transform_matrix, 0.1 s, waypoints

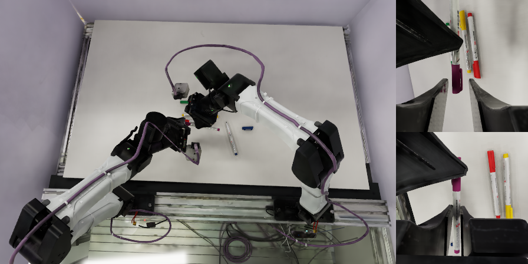R 268 63 116, -13 59 -80, 95 -16 -27, 9. L 263 114 111, 48 -65 -59, -70 12 -70, 32. Camera 3 47 880, 29 2 -96, 4 -100 -1
right matrix: 0.291 0.948 -0.129 0.268 0.793 -0.164 0.587 0.063 0.535 -0.273 -0.799 0.116; gripper: 0.009
left matrix: -0.526 -0.700 0.483 0.263 -0.753 0.120 -0.647 0.114 0.395 -0.704 -0.591 0.111; gripper: 0.032

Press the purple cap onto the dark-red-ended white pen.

right matrix: 0.272 0.955 -0.115 0.271 0.789 -0.153 0.595 0.069 0.551 -0.253 -0.795 0.118; gripper: 0.000
left matrix: -0.536 -0.699 0.475 0.262 -0.743 0.123 -0.658 0.134 0.401 -0.705 -0.585 0.121; gripper: 0.034
